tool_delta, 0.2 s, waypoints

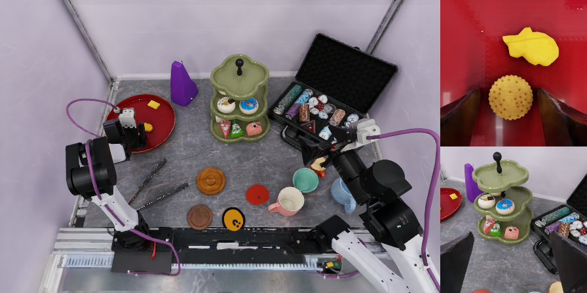R 225 576 359, -36 -4 93, 93 4 36, 87. L -377 932 581, 2 58 82, 100 0 -2, 64. Camera 954, -3 87 49, 100 3 0

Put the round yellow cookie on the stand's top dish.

R500500500500500500500 L495501500501498499468
